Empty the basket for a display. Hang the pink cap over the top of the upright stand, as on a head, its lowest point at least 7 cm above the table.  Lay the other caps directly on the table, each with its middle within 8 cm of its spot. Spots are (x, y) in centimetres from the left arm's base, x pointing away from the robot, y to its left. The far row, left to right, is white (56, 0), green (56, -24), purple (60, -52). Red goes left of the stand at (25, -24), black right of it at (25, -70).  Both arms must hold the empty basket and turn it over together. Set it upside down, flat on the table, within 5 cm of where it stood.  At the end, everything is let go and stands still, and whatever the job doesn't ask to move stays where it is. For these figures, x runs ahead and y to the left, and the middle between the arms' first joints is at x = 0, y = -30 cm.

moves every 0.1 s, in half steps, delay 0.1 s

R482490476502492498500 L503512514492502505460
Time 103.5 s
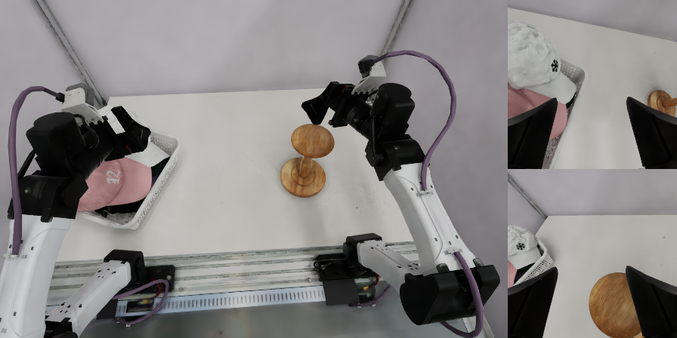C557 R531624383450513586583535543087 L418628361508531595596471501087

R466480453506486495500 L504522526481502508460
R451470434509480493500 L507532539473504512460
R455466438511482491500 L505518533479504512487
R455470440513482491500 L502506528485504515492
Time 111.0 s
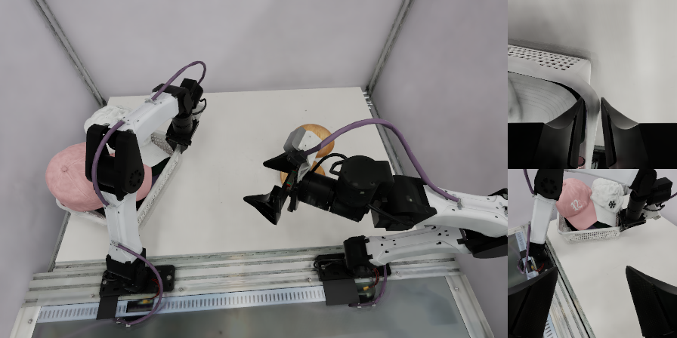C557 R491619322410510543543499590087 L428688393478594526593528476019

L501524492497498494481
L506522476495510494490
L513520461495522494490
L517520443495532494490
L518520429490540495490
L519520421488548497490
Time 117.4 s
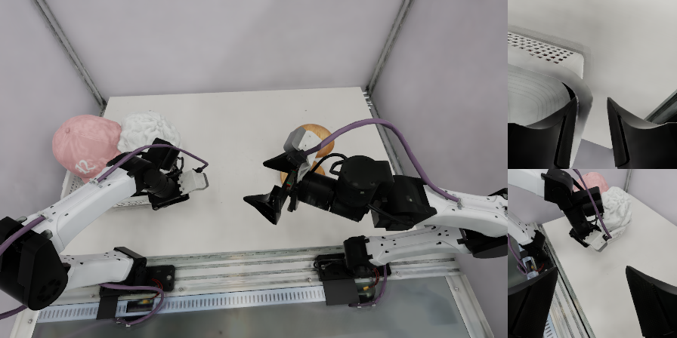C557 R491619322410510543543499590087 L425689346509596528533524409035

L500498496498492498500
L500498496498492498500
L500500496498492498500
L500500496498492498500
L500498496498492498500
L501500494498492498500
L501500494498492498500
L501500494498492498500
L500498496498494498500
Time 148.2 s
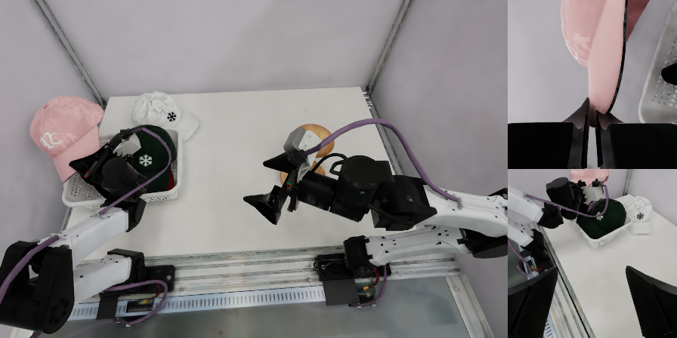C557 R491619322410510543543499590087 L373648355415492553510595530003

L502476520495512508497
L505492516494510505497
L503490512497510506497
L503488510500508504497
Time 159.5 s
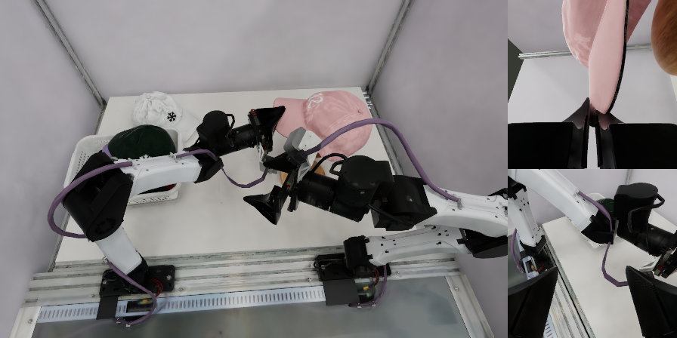C557 R491619322410510543543499590087 L511634382595490530506598517003

L444576521
L449564514
L455564508
L464564501
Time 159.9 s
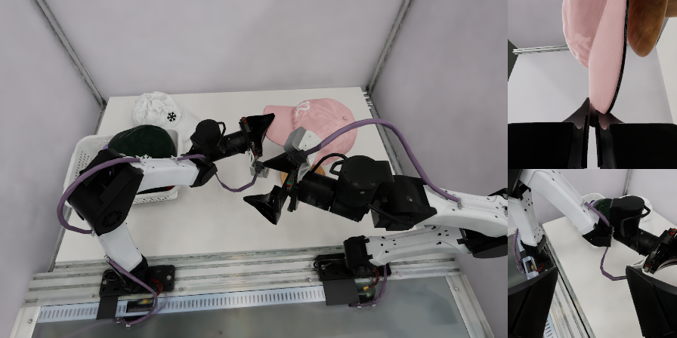C557 R491619322410510543543499590087 L505643385594490532505599516003

L468566497
L468572499
L470568497
L470558495
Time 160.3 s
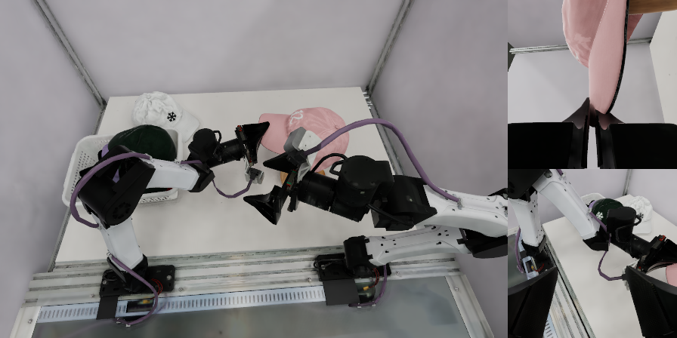C557 R491619322410510543543499590087 L503652385595490530506599516003

L472542494
L476536496494498497516
L478534496488498499516
L482538496484498501514
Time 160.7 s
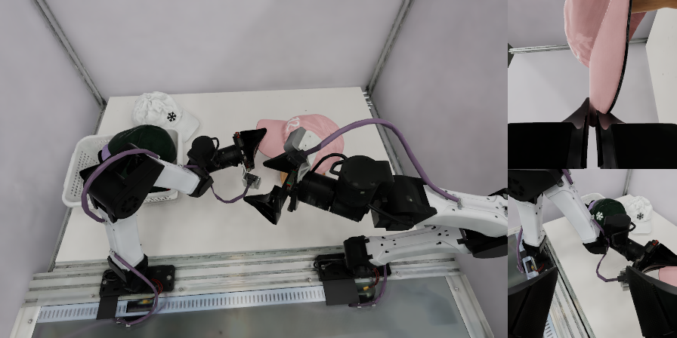C557 R491619322410510543543499590087 L501656384595488530507598517010

L482554498479498506500
L482560498477498508500
L482564500477498508500
L482568500475498510500
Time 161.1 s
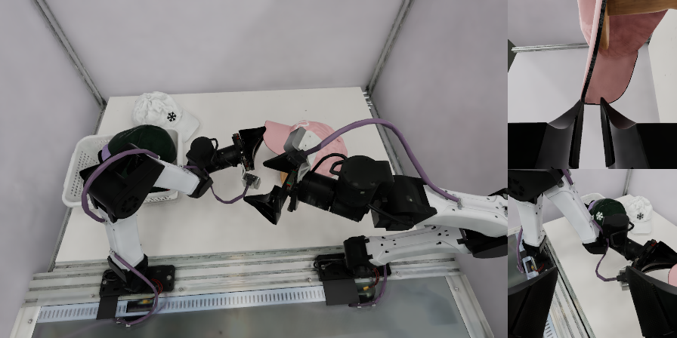C557 R491619322410510543543499590087 L501656384595487530508598516018

L482572500473498510500
L484568501475498510500
L484566501477498510500
L484562501479498510500
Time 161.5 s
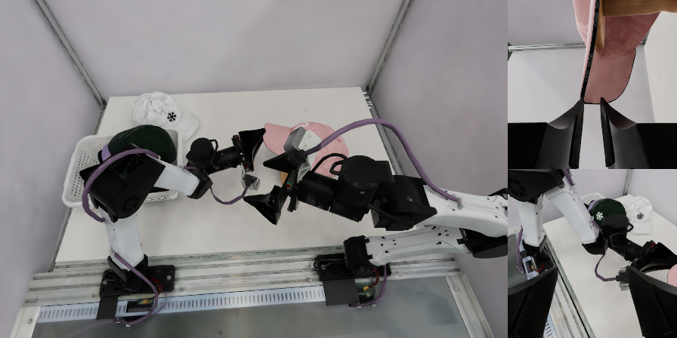C557 R491619322410510543543499590087 L500658384595488530508599514018

L484560501479498510500
L484558501479498510500
L484558501479498510500
L484558501479498510500
L484558501479498508500
L484558501479498508500
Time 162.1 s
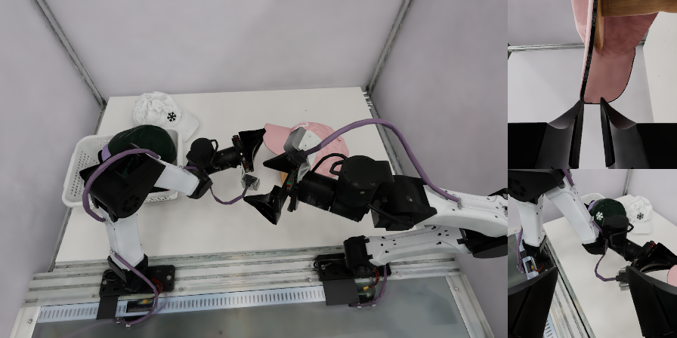C557 R491619322410510543543499590087 L500658384595489530507599513018

L486552501481498508500
L490542501485498507500
L492540499485498507500
L492540499485498507500
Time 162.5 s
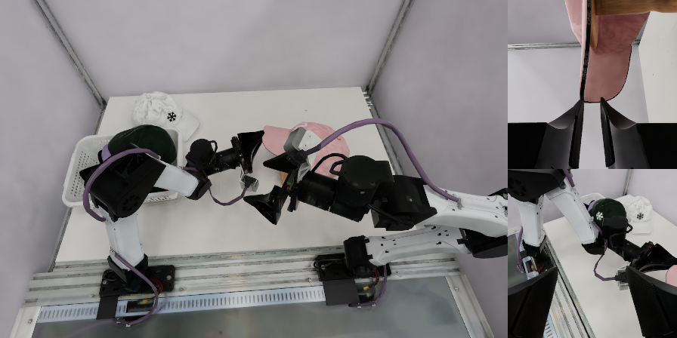C557 R491619322410510543543499590087 L499660384595490530507599511018

L492540499485498507500
L490540499485498507500
L490540499485498507500
L492536501487498507500
L494526503490498505500
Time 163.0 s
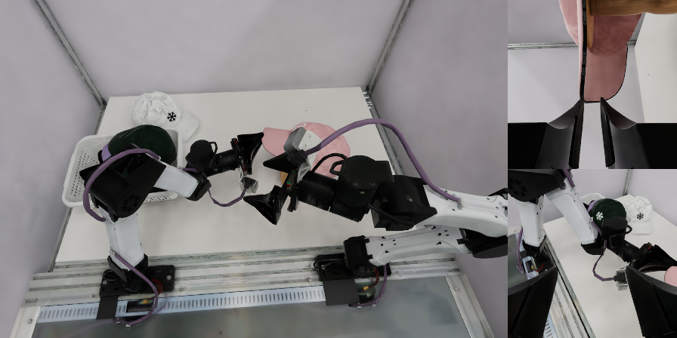C557 R491619322410510543543499590087 L499662383595492531505599509018

L494524503492498503500
L494522501492498503500
L494520501492498503500
L494520501492500503500
L494520501492498503500
L494520501492498503500
L494520501492500503500
L494520501492500503500
L500514502492500503522
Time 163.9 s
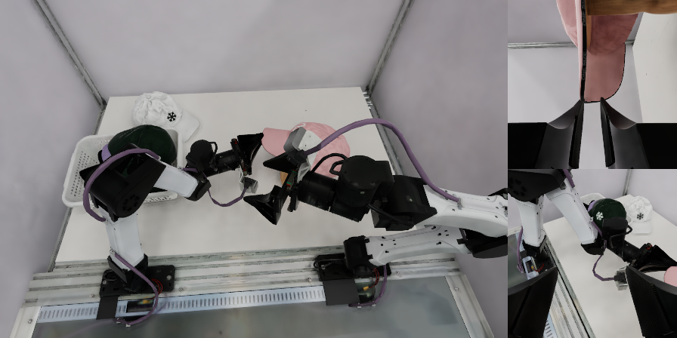C557 R491619322410510543543499590087 L499663384595493531505600508018

L504508504494500503522
L508500505494500501516
L512490505
L512486505
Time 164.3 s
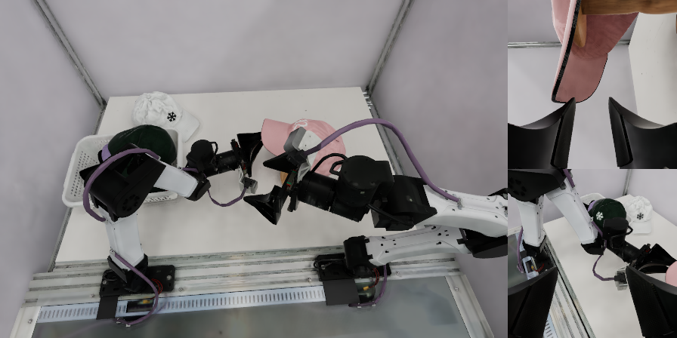C557 R491619322410510543543499590087 L499665384595495531503600505039

L510482505
L508482505
L506482504
L506480504
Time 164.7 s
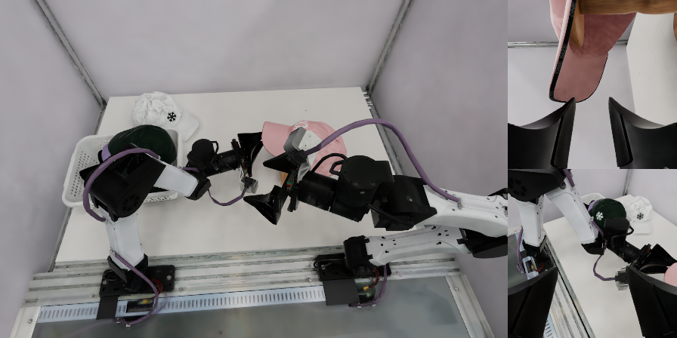C557 R491619322410510543543499590087 L499665384595496531503600504039

L505480506
L506480504
L506478504
L506480504
L506480504
L506480504
L506480504
L506480504
L506480504
L506480504
L504480504
L504486502
L502490500
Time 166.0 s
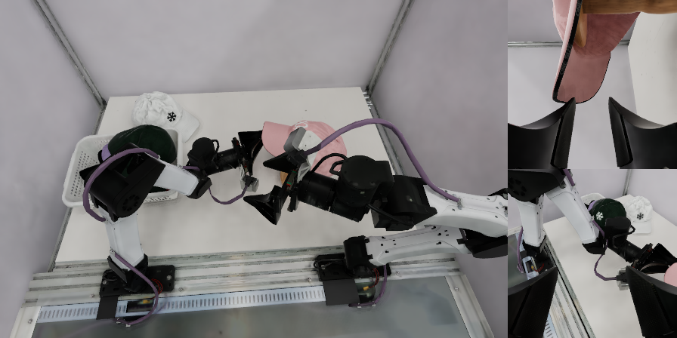C557 R491619322410510543543499590087 L500664385595496531503600504039

L500492498
L500492498
L500492498
L500492498
L500492498
L500492498
L500492500
L498492500
L498492500
L498492500
L478494494502498500510
L461494489502498500510
L455488490498496504508
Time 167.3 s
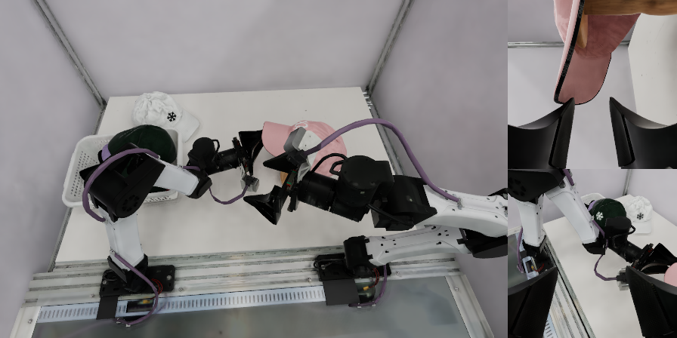C557 R491619322410510543543499590087 L500663384595495531504600504045

L455490490491492509500
L472484500484488519500
L488486501480486526500
L494490499475482534500
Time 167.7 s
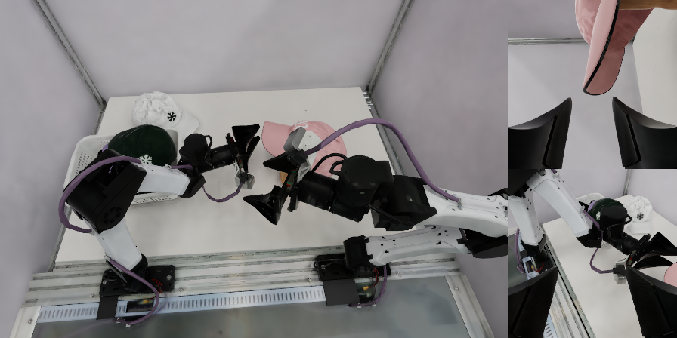C557 R491619322410510543543499590087 L495655383594497534503600503049

L498488500477480538500
L508502499479484536500
L516518503481486537500
L527542516484490529500
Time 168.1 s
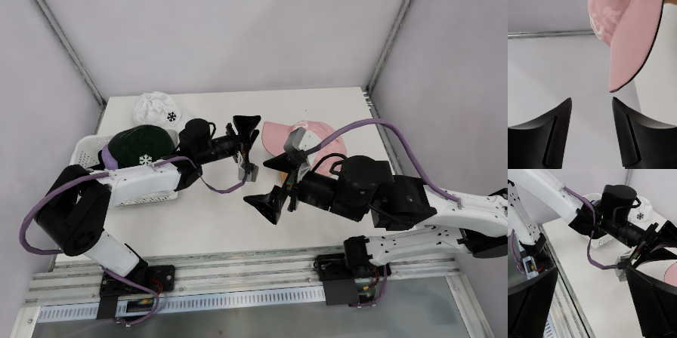C557 R491619322410510543543499590087 L497646382591511541491599495049

L532556525488492523500
L540558529493496515500
L543562532495496514500
L534546525497498510500
